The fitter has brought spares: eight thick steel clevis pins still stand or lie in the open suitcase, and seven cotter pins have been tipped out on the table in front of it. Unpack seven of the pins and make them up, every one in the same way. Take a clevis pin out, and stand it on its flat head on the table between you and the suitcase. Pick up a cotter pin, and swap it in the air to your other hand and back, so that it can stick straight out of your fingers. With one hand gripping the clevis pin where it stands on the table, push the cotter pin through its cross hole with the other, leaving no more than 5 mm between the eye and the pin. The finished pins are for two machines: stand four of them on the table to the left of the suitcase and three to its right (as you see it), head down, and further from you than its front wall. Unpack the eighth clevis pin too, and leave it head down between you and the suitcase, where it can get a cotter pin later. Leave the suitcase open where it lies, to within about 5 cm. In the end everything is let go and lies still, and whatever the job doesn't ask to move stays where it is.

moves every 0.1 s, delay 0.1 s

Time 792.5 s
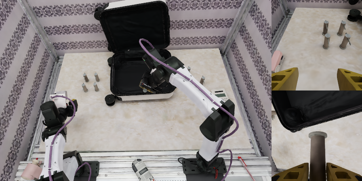C557 R502689372463590521586542471019 L403706371497544590600498504046

R488532461472511510490
R488537469471512509490
R487541475470512509490
R488543479470512509490
R489545480469511509490
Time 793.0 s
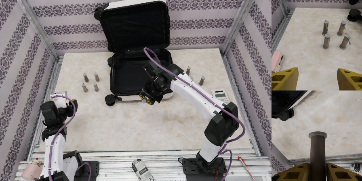C557 R501696360457590504576539447019 L403706371497544590600498504046

R489547481468511509490
R491548482467512508490
R491551482465512508490
R491554481464512507490
R492556480463511507490
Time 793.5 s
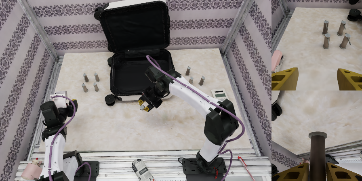C557 R498706356448585489563529428019 L403706371497544590600498504046

R493555479464511507490
R495553479468510506490
R496551480471508505490
R497540482476505504490
R499537483479503503490
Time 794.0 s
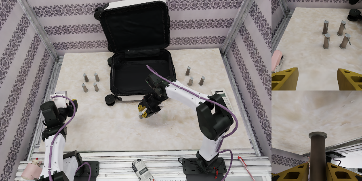C557 R496719353443579477552514416019 L403706371497544590600498504046

R502537483481502503490
R504535481482501502490
R506537480482501501490
R506536480482501500490
R506532480482500501490
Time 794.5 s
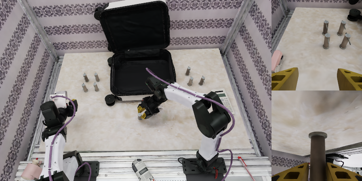C557 R495724354441577477550513415019 L403706371497544590600498504046

R506533480482500500490
R507533479482500500490
R507532478483500500490
R508533478482500500490
R508533478482500500490
